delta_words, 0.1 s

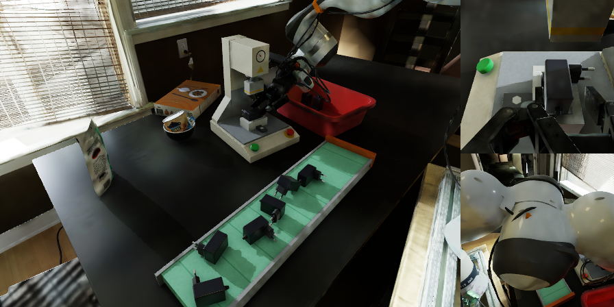R 82 432 856, -71 54 -46, -54 -1 84, 47. Camera 535, -3 59 81, 100 4 0

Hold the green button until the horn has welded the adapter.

R right 42 up 23 near 2 tipnear 1 close 1
